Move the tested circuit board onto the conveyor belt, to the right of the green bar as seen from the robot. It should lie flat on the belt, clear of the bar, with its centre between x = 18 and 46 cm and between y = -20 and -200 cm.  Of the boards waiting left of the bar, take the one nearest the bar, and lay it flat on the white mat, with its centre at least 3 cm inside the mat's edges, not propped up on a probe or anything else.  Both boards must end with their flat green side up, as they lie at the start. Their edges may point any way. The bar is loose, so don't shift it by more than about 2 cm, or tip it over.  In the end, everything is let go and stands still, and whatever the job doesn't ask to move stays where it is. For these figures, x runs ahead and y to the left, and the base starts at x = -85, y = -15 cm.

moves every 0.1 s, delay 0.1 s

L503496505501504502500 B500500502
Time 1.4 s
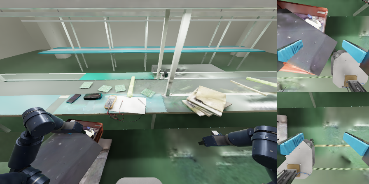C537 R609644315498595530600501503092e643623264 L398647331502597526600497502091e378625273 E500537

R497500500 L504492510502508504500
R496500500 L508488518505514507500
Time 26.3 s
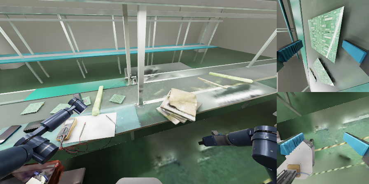C537 R606646309498595530600501502092e639625257 L356658412464568564535573442092e377605293 E500537

L496500507
L497499505
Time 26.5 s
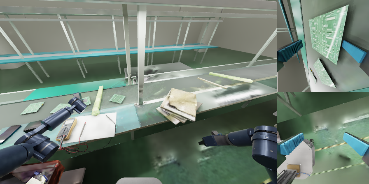C537 R606646309498595530600501502092e639625257 L356658413463568564535573442092e378604294 E500537

L499499503
hold
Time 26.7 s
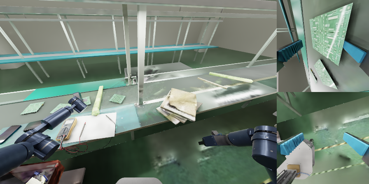C537 R606646309498595530600501502092e639625257 L355658415463568564535574442092e378603295 E500537

hold
hold
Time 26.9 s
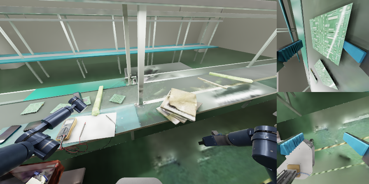C537 R606646309498595530600501502092e639625257 L355658415463568564535574442092e379602295 E500537

hold
L499494501505500503500
L499489502510500506500
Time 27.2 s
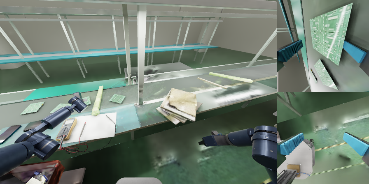C537 R606646309498595530600501502092e639625257 L355657415463566565535575443092e378603294 E500537

L500490499511501507493
L500489499511501507493
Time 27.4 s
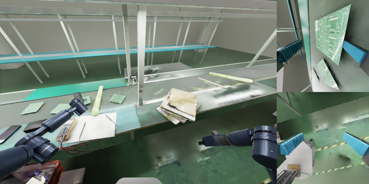C537 R606646309498595530600501502092e639625257 L355654416460559570531581450089e377607291 E500537

L499493499507500505475
L500495499503500503477
